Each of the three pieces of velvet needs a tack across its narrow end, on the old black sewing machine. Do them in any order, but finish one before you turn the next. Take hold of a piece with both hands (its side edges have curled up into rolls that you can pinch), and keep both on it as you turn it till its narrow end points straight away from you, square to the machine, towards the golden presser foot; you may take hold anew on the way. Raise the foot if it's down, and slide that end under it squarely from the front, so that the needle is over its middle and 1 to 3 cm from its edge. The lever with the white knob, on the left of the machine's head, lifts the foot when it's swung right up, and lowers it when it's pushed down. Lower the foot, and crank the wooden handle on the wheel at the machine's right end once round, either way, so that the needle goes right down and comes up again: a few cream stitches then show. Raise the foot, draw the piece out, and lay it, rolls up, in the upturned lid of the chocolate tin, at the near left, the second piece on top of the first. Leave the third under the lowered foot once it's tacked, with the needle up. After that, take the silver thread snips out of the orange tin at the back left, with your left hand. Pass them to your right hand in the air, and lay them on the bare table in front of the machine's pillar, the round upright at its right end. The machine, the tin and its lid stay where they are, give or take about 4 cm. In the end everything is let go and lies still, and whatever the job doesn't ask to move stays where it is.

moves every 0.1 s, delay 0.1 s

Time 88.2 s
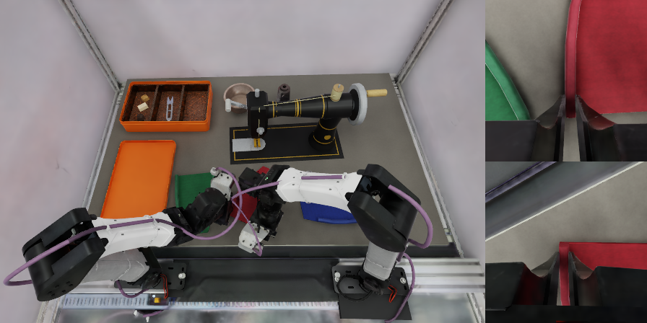C560 R513708312483593466410500544014 L487707330544565561588483455011

R505485502501502498510 L502497502
R508475501502510495510 L500498502
R508466502504518494500 L500498501
R513468502506535492500 L498500501
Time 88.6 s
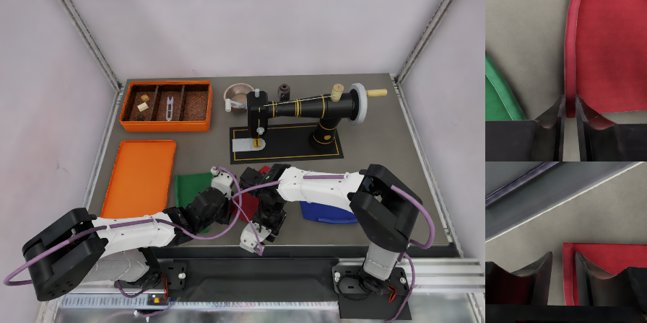C560 R516706312486593466412503547027 L489705331547563562587480454011

R516474501507548490500 L494504499499499504490
R522482496507555489500 L489509497498499507490
R526489491506558488500 L485513495497499510490
R530493490505559488500 L484515495497499511490
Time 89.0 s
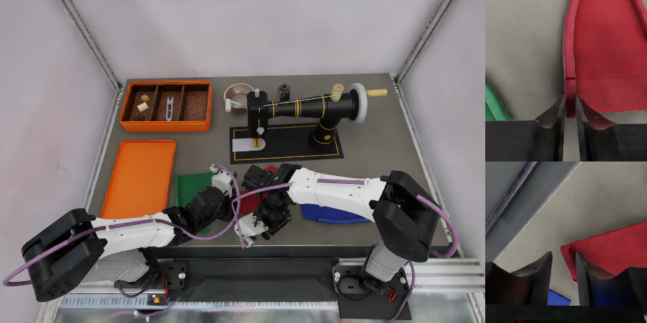C560 R519701312480596478436505577028 L493702332553558563584474453011

R538494488504561487500 L482516497497498512490
R543497489502563486500 L480517497497498512490
R548499487500564484500 L478519497497497512490
R549502487497565483500 L476521497497496513490
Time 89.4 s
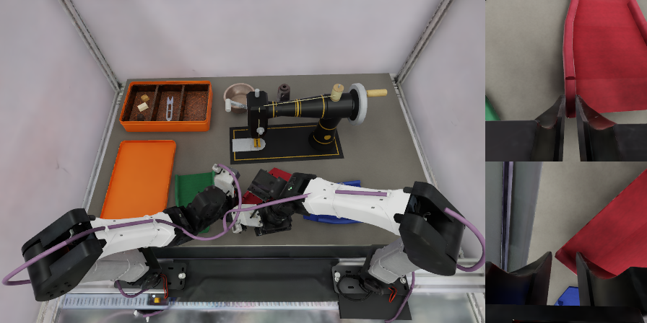C560 R519699311469595494480499598028 L495700331556556561582472450011

R550505486496566482500 L473522498497496514490
R549507488495566483500 L472523499497495515490
R548508489494566484500 L471523500497494515490
R544510490493567486500 L469523502498494516490
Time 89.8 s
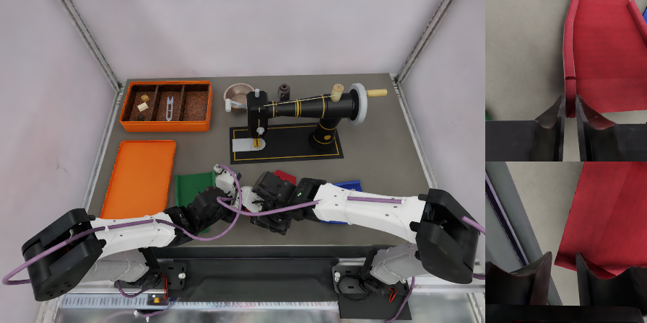C560 R519697311465593510532502595029 L497700330558556559581470449011

R542510491493566487500 L469523502498493516490
R539510492493565490500 L469522503499493515490
R537510493494563492500 L469521504499493515490
R532510494494562496500 L470520505500493514490
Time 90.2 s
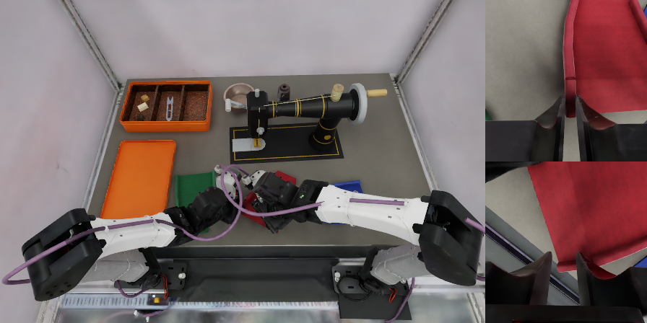C560 R518697313468592524578511562028 L496701329558557558581471448011

R527510495495560498500 L471519505500492514490
R521509497496559502500 L471518506500492513490
R514507501498558505500 L473516506500491511490
R502502507502557511500 L481513503499494508490
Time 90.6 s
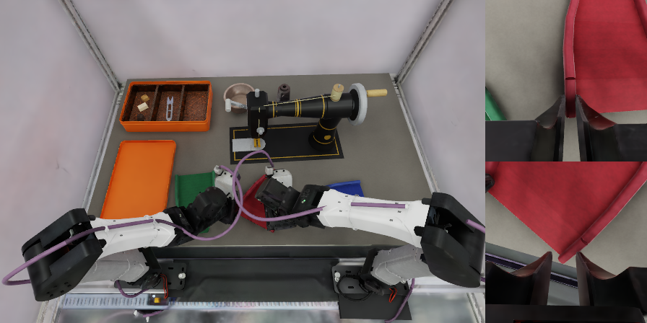C560 R520700312480593532598517513028 L492702331551560561585477452011

R485493517507557518500 L491511494498500505490
R483494516508545516500 L498509491497503503490
R485497514507535513500 L501507492497504501490
R490496512507523509500 L503503494498503500490
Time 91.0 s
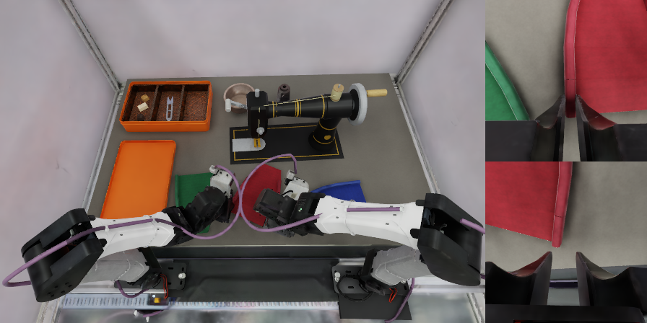C560 R518701312487591539592526470028 L487705332544563564588483456011

R494495510506515506500 L504502496498503499490
R497493510506509504500 L504501496498503499490
R498493509506506502500 L504501497
R499494508505504501500 L503501498
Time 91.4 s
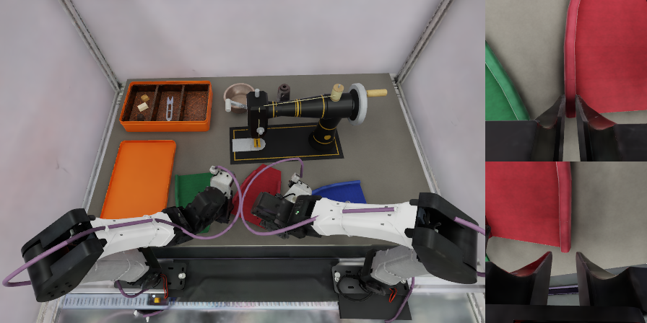C560 R516702313488590542586531459028 L487705332544564563588483456011

R500494507505504501500 L502500499
R499494506505503501500
R499495504504502501500
R499495503
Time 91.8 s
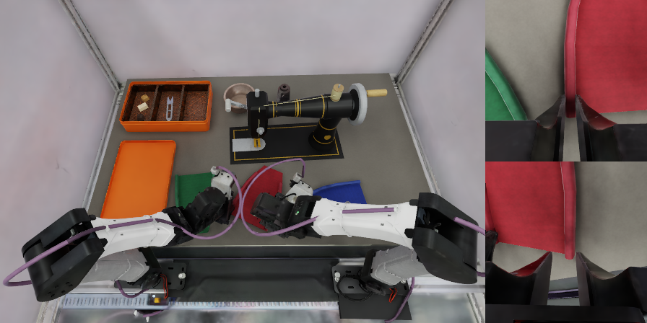C560 R517701314489588545584532457028 L488706331546564562587482454011

R499496502
R499497501
R499497500
R499497500
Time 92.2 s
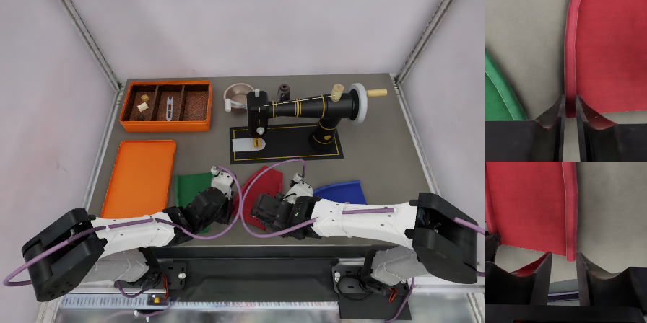C560 R517701315490588547584533457028 L488706331546564561587482454011

R499497500
hold
hold
hold
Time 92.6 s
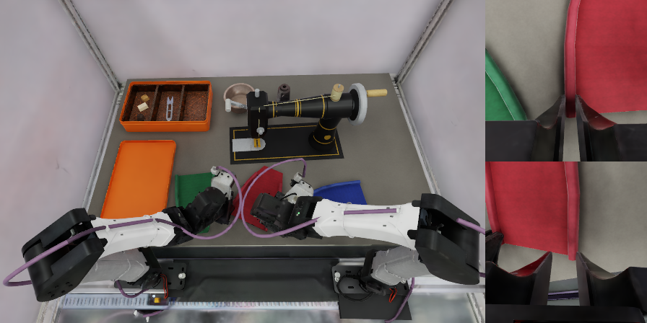C560 R516700315489587548584534457028 L488706331546564561587482454011

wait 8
R500506499
R500510498499499501500
R500513498
R502516497
R502517497
R501517497
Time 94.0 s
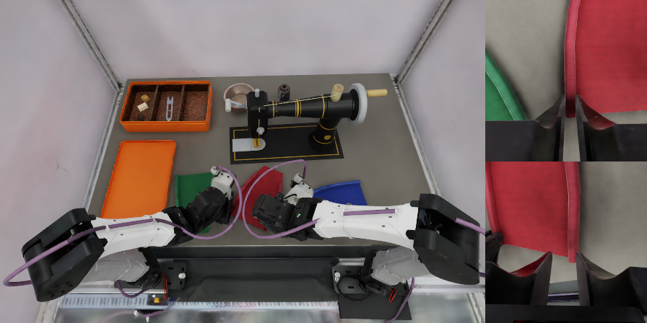C560 R516702315487587548583536457028 L488706331546564561587482454011

R502518497
R502518497498498498500
R503518497498498498500
R503515497498498498500
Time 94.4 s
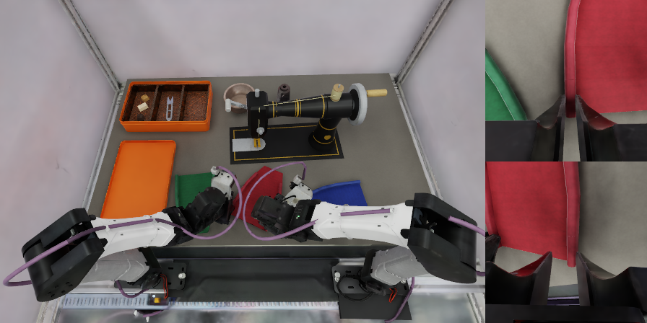C560 R516704315487586549583537457028 L488706331546564561587482454011

R503513496498498498500
R503511496498498498500
R504511496498498497500
R504510496498499497500
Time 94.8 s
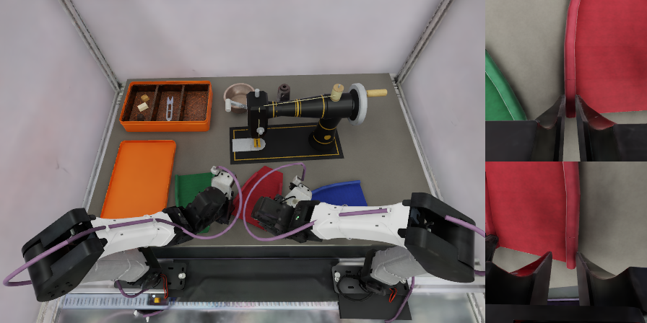C560 R515705315486586549583537458028 L488705331546564561587482454011

R504510496498499497491
R504509497498499498491
R503506498499499498494
R501503499
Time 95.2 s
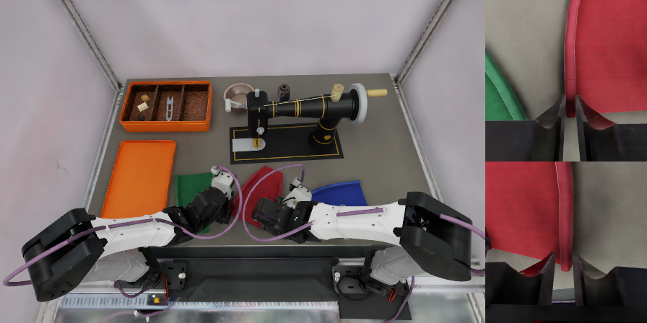C560 R516707314488587547584535458020 L488705331546564562587482454011

hold
hold
R500499500500500500486
R500499500500500500486
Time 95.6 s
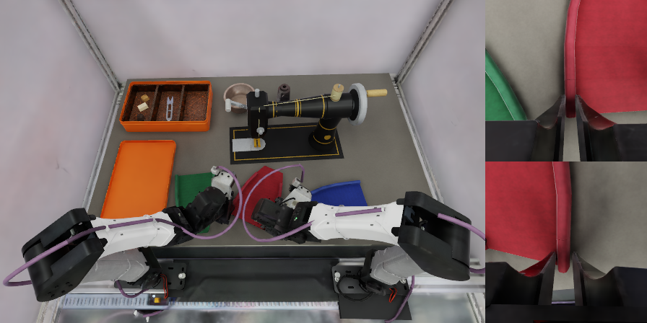C560 R516708314488587547584534458018 L488705331546564562587482454011

R500499500500500500491
R500499500500500500494
R500499500500500500494
R500499500500500500494
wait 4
R502496503500491500490 L498500502501491499490
R503493506500482499490 L496500503500482499490
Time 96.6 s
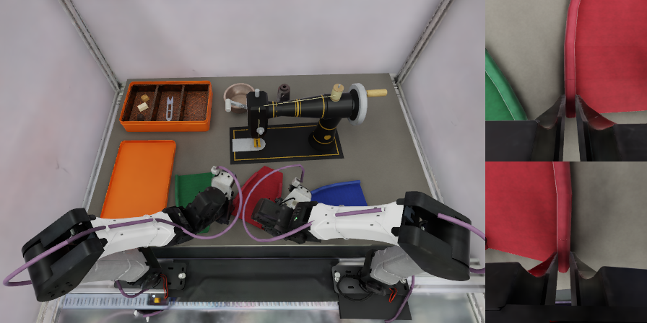C560 R516708314488588547584534459013 L488705331545564562587482454011

R508492515501470500490 L497501504501471499490
R512493522502460501490 L498501505501463500490
R514495530503457502490 L503502507501461501490
R514496535503457503490 L504502508501461501490
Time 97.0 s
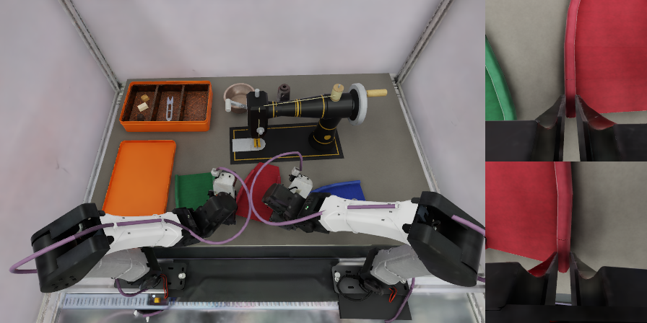C560 R522706320480588543592532476013 L491705331533564569594481473011

R509497538503465503490 L504502515501470501490
R504498540502474503490 L504503520501478502490
R495498540502484502490 L499503528501488502490
R491497541502491502490 L498501533502495502490
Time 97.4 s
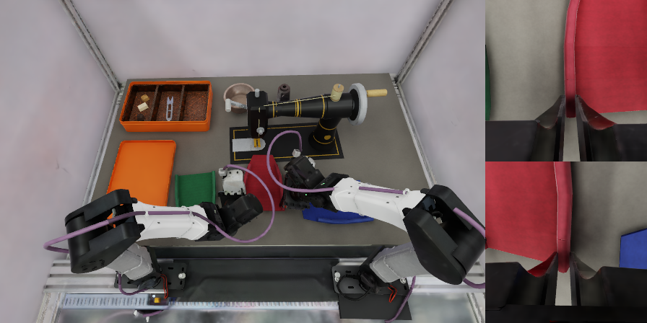C560 R529707332470589535595532499013 L496705334515565575598481496011

R490495540503495502490 L495499536502498502490
R491496539503497502490 L496500537
R493496533503498502490 L496501532502499501490
R493496528502499502490 L495502525501498501490
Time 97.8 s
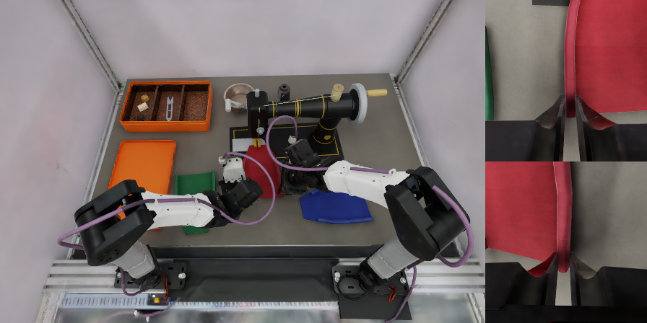C560 R528707343468588534594533503013 L495705344512564576598482500011

R494496518502499502490 L495502515
R495496512 L496501509
R496496507 L497502505
R496496506 L497502504
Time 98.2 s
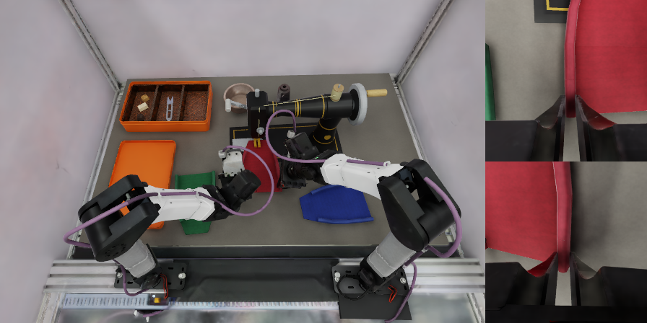C560 R528707347468588534594533504013 L495705348511564576598482501011

R496496506 L497502504
R496496506 L497502504
R496496506 L497502504
R496496505 L497502503
R496497504 L497502501
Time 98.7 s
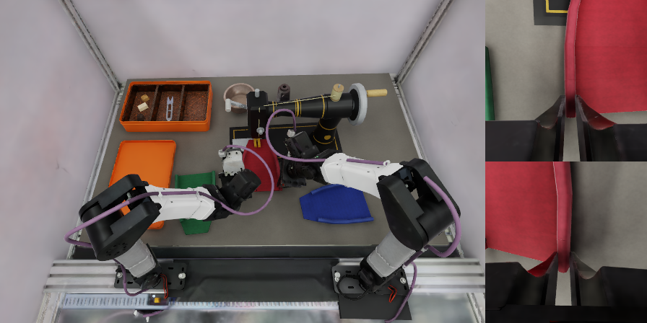C560 R528707348468588535594533504013 L495705349511564576598481501011

R497497502 L497502500
R497497502 L497502499
R497497502 L497502499
R497497502 L497502499
R497497502 L497502499
R497497502 L497502499
R497497502 L498502499
R498497502 L498502499
R498497502 L498502499
R498497502 L498502499
R497498501 L498502499
R498498501 L498502499
R498498501 L498502499
R499498501 L498502499
R499498501 L498502499
R498498501 L498502499
R499498500500500501514 L498502498499500501514
R499498499 L497502498
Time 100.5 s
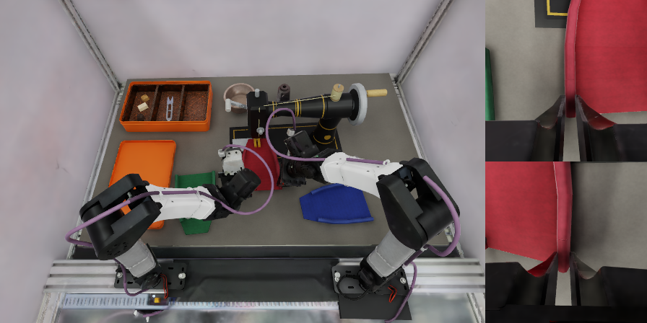C560 R527707349468588535594533505013 L495705350511563577598481502011

R500494496499501500516 L496498496499500502518
R506494491498502497505 L498491494499501502507
R512486486496506496505 L498478496500502503507
R517478481495509495500 L499465500501503502500
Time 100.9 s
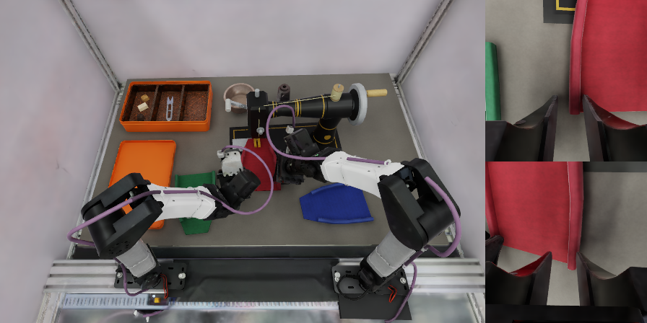C560 R525704350463586537593537505029 L492707349507565575599485504029

R528472485493517496505 L498450509504502502507
R539471491492524497500 L498439516507502502505
R551473497490530497505 L495433520509502503508
R560475501489534496500 L492431518509503505505
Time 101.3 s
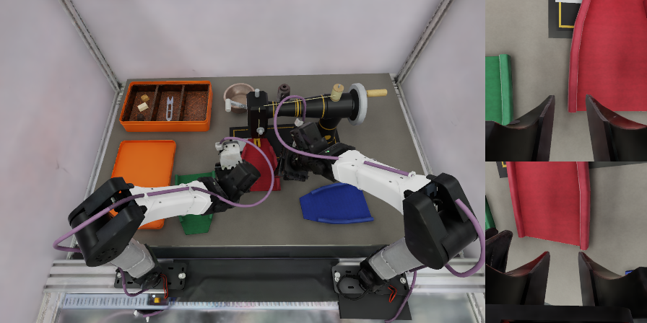C560 R527691349462583541590543494034 L492696352505564577599486505036

R562474501488534496505 L492430527511504505510
R560471499488533496500 L494428537512504505507
R560469498488533496506 L493435547512504505510
R561469497487534497500 L494442550512504504505
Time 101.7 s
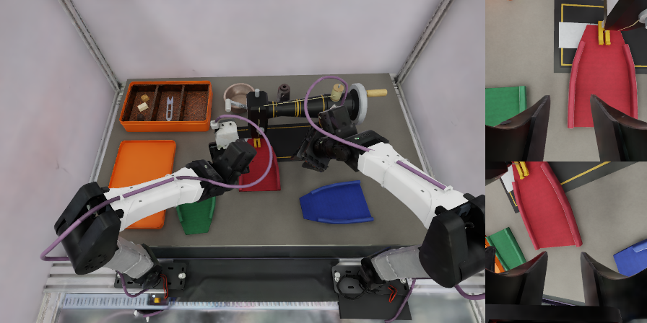C560 R541677355471582548581548466039 L489678361503556583599487505046

R562471498487535497506 L495453547511504505508
R563473499486537498500 L498461544509505505505
R563475503485540499506 L504467544509506503506
R564476505485542500500 L507467546510507501500
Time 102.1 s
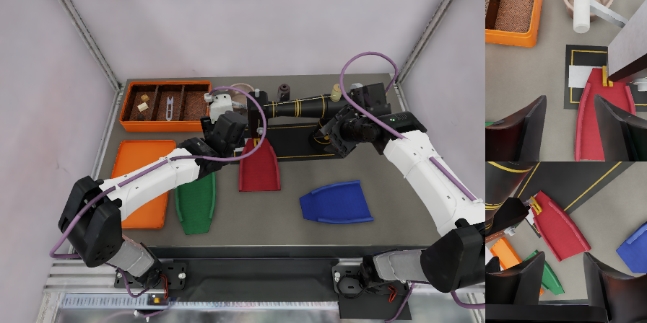C560 R556661361482582554562553442045 L485667376497549587599492508055

R565482512484541501506 L511478545509507498500
R565490517482539501500 L513488543507508497500
R565498527481536501506 L514494538505508497487
R563503534481533501500 L515495535505508497487
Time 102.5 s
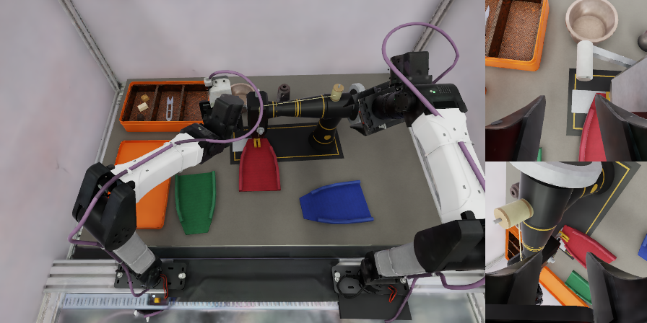C560 R573645371496582558531556423052 L483666388495547588599493509055

R558505540484527500500 L515490526505507497484
R553507542487523499500 L515485519506507497493
R536514521487515497500 L513481513506507497495
R522520500487510497500 L512479510506506497500
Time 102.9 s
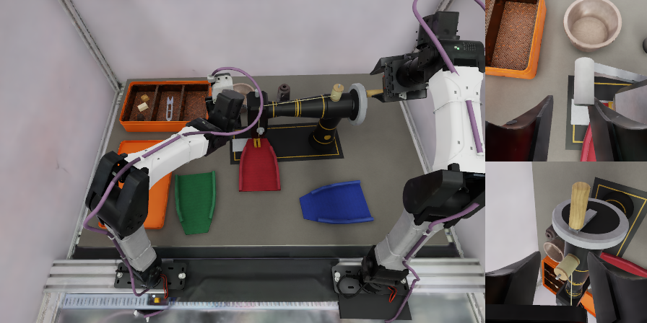C560 R589638390505582557509556418054 L484671394495548588599494509039

R512526482485506496500 L512479509506506497500
R509523480486505496500 L512480508506506497500
R509521483488504496500 L511481507506506497500
R509520484488504495500 L512481507506506497500
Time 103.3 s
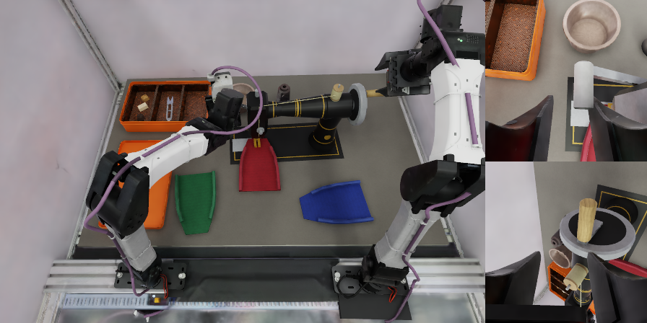C560 R592639392506584554505554416054 L484670395496548588599494508039

R509519486490503496500 L511482506505505497500
R506516489491502497500 L508485504504504497500
R505513494494501498500 L505489502503503498500
R502509497496500499500 L502495500
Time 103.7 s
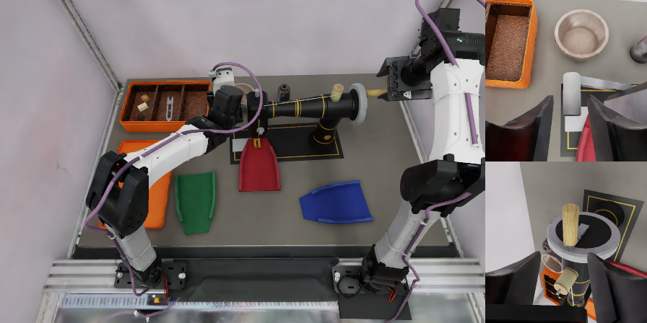C560 R593641388510587548504548412054 L486667397500544590600491504039

R500507500 L500497499
R499506501 L499498498
R499504502 L498499498
R500501502 L498499498
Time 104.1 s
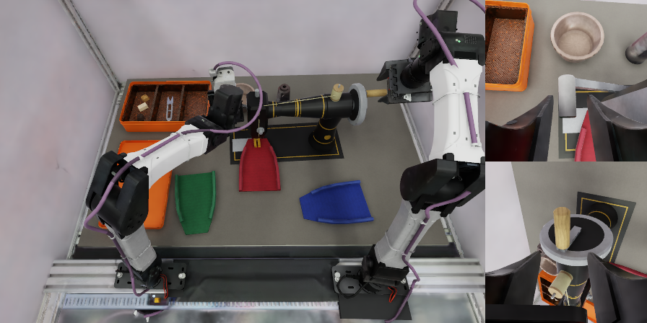C560 R594643387511589545504545411054 L487666397502543590600491502039

R500499502 L498499498
R499497502 L498499498
R499497502 L498499498
R499497502 L498500498
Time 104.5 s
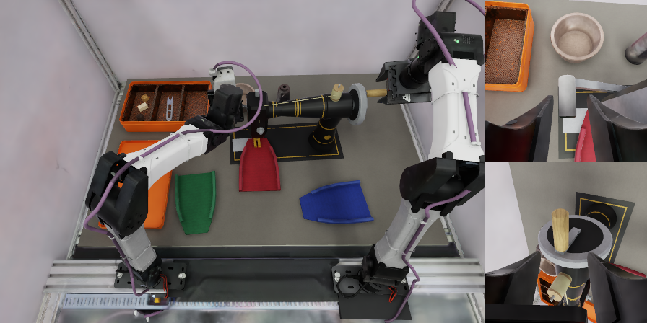C560 R594644388511589544504544410054 L487665397502543590600490502039

R499497502 L498502498
R499497502 L499504498
R499497502 L499505498
R499497501 L499505499
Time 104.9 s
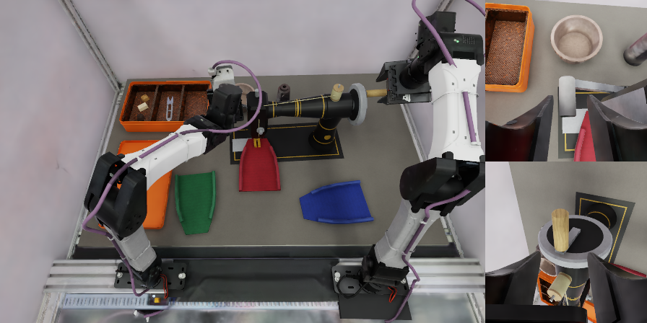C560 R594644388511589545504544410054 L487664397503542591599490502039

R499497501 L499505499
R499497501 L499505499
R499498500 L499505499
R499498500 L499504499
R499498500 L499503499
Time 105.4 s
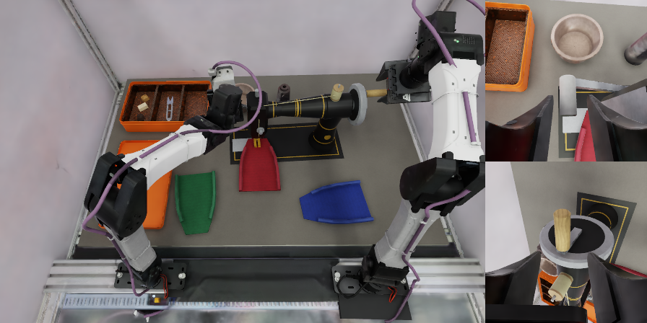C560 R594644388511589545504545411054 L487665397502543590600490502039

L499502500
L499502500
R501505503 L499501500499499501468
R502511507 L499500501499500501468
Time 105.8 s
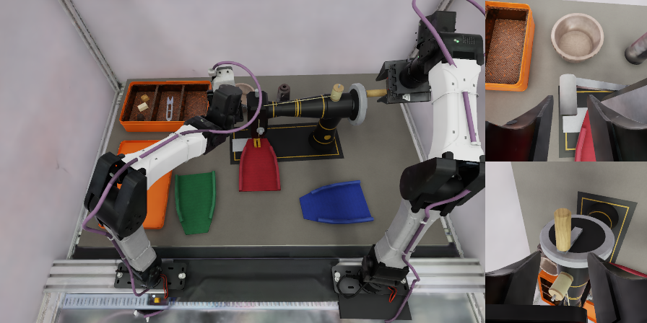C560 R593644388511588545504545411054 L487665397502543590600490502034

R503517510500500499493 L499500501499500501478
R503521511500500500493 L501500501500500500491
R504522512500501500490 L497515497497500487491
R504522512500501500495 L493531494495500474491
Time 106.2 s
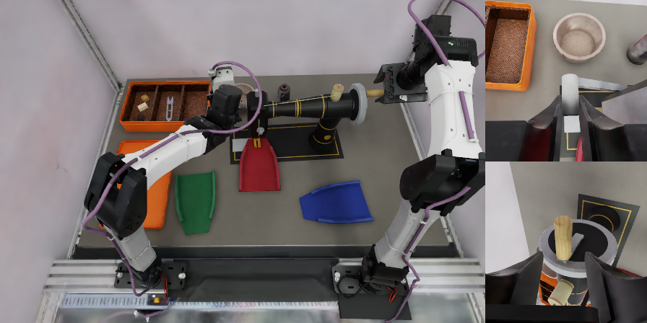C560 R594648390510588545504545411048 L486665397501543590600491503017

R504518511501501499494 L491545492494500465490
R504517510 L489557490491499462490
R504513507 L490563489489499464490
R504509505 L492569488488499464490
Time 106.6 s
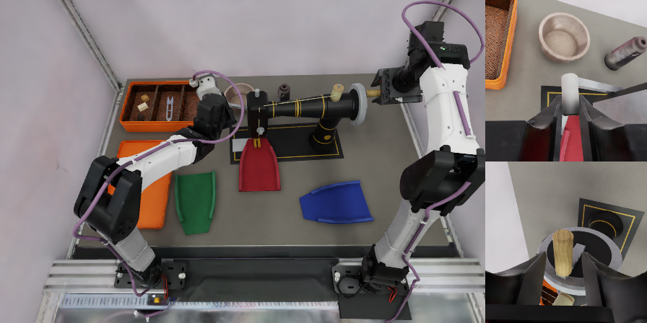C560 R594653393511588546504546411042 L485670397516537592591459501017

R503506503 L496570488488499464490
R503507501 L499574489487499464490
R503508500 L503576489486499465490
R503508499 L507576490486500464490
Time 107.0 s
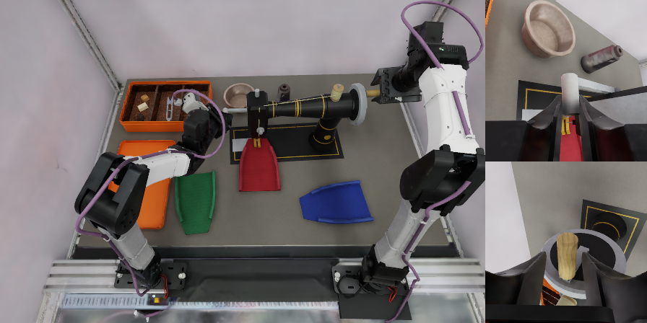C560 R594653394511587548504547412042 L485677397528526592570428499017

R503507499 L511574490486501466490
R503505499 L514572491486502469490
R502503500 L514566491486502475490
R502503500 L513561492486502481490
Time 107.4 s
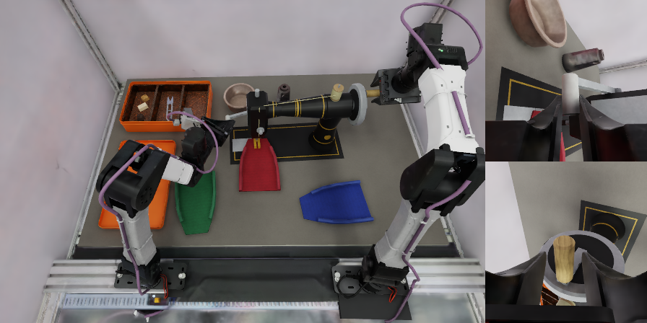C560 R595654394511588547504547412042 L487686397535513593539408498017

R501503500 L509555491485503490490
R501503500 L507550491485503497490
R501502500 L504548491484503501490
L505548491484503503490
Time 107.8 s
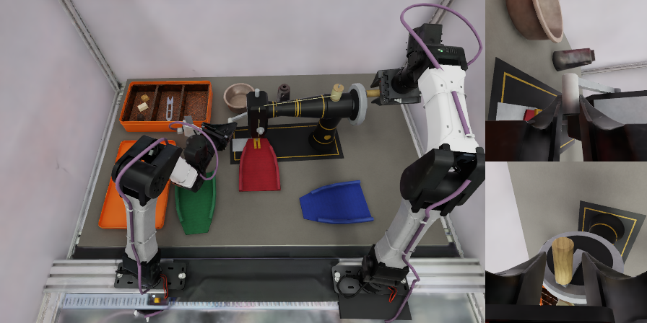C560 R595654394511588546504546411042 L488689397537507593524403498017

L504550491484503503490
L504549491484503504490
L503549491484503504490
L504549491484503504490
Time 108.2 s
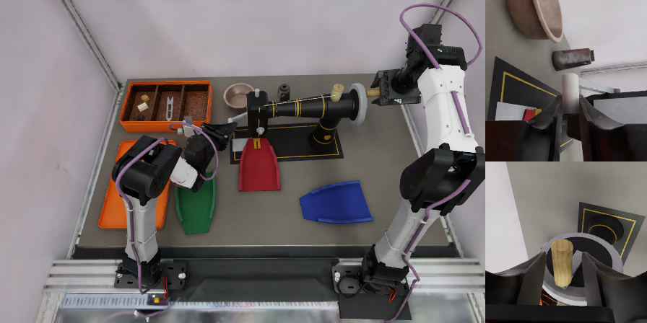C560 R595655394511588546504546411042 L488689397537507593523403498017

L504550491484503504490
R500499500500500501468 L500525497490502516490
R500499500500500501468 L495500503495500528490
R500503491498500500477 L496500503495500528522
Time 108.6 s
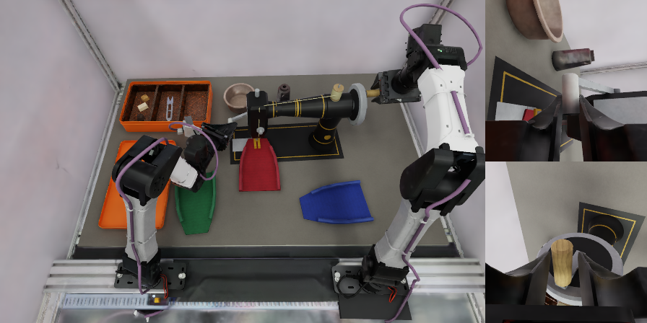C560 R595655394512588546504546411026 L488689397537509592525403499017

R501506482495499500491 L497502502496501524522
R502513471495499500490 L498503503499501514519
R502519461494499501490 L501504503500501508500
R503530456494499500490 L503498504502502505500
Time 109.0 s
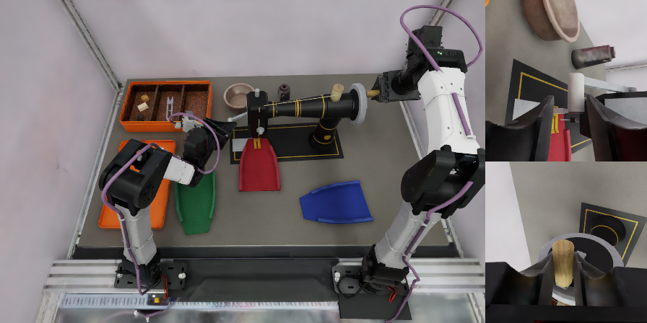C560 R595655393512587549504548413020 L486690396534521592543410504037

R503541458493500500490 L505494505503502503500
R501555465490499500490 L504493505503501502500
R500559472489499501490 L504494504
R499551489491499501490 L503496502
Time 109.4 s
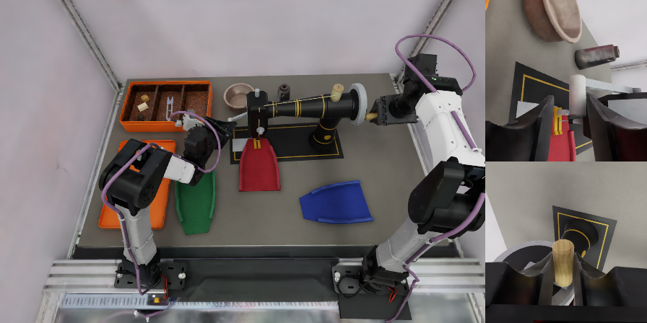C560 R596668383512589543504543410020 L486690397534521592547412503037

R498550495490499501490 L502498500
R497540513492500501490 L502499500
R497535533496500500490 L502499500
R496513550501501501490 L502499500
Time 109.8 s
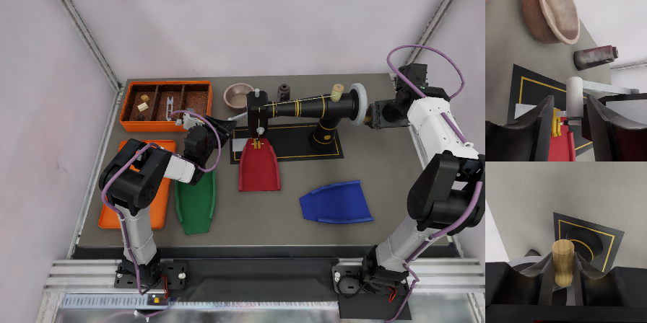C560 R595676388511588545504545411020 L487690397534520592547412502037

R496492559506502501490 L502499500
R498468550507502500490
R498452539507502500490
R500456511499501500490
